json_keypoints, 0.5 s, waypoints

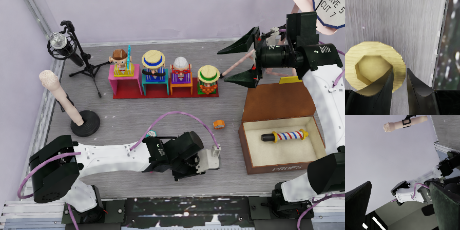R 305 -117 379, 32 87 -38, -41 -24 -88, 80. L 112 -14 68, 6 -53 -85, -100 -6 -4, 16. Camera -167 13 957, 49 3 -87, -2 -100 -4
{"right": {"points": [266.5, -221.6, 424.2, 325.0, -105.5, 422.9, 284.2, -129.1, 334.6]}, "left": {"points": [104.1, 49.5, 170.2, 93.6, -14.7, 67.6, 130.0, -12.5, 69.1]}}

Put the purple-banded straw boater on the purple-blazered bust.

{"right": {"points": [266.4, -221.5, 424.3, 325.0, -105.3, 423.4, 283.9, -129.1, 334.5]}, "left": {"points": [102.9, 51.1, 172.0, 100.9, -13.4, 70.3, 120.9, -12.2, 71.1]}}
